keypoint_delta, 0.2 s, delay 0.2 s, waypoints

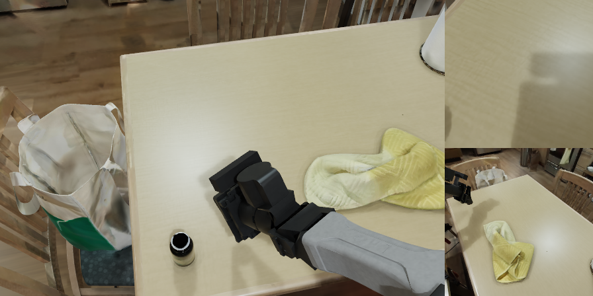R 33 721 320, -45 70 55, 78 0 63, 37. Camera 797, 0 83 56, 100 0 0

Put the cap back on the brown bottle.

R483453439500504485476504481
